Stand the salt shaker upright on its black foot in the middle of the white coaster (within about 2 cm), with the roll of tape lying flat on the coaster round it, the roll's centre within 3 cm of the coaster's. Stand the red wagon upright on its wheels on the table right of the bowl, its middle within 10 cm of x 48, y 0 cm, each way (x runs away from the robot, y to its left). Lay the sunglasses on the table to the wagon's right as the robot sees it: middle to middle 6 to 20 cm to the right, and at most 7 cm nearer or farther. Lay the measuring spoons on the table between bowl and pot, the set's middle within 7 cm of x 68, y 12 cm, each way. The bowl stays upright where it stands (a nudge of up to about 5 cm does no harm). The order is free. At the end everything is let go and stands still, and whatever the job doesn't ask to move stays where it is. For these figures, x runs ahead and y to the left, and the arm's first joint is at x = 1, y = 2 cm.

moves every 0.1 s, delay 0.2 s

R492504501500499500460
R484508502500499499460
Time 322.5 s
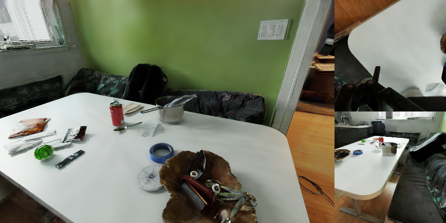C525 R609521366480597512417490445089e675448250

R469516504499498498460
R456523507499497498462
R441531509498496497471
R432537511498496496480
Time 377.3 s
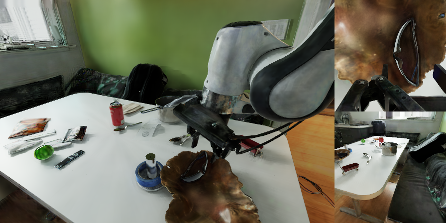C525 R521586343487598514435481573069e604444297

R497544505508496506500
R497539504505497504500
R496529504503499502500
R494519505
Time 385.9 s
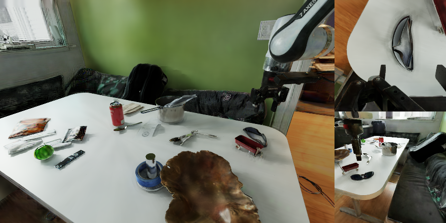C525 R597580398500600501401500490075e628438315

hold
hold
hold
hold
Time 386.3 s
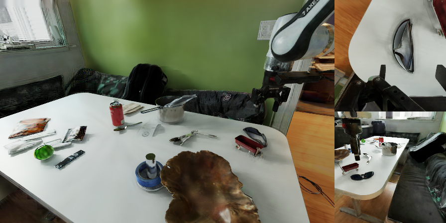C525 R598580397500600500400500491075e629437314

hold
hold
hold
hold
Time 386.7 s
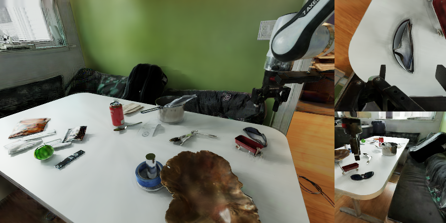C525 R598580397500600500400500491075e629437314

hold
hold
hold
hold
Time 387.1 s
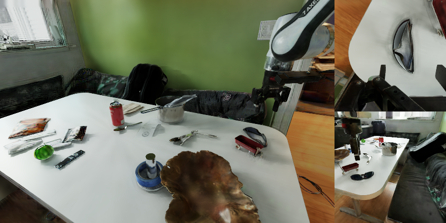C525 R598580397500600500400500491075e629437314

hold
hold
hold
hold
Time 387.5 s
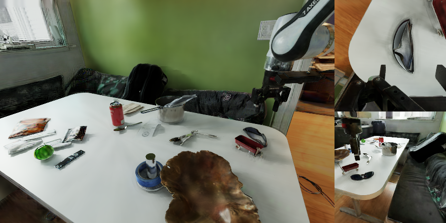C525 R598580397500600500400500491075e629437314

done
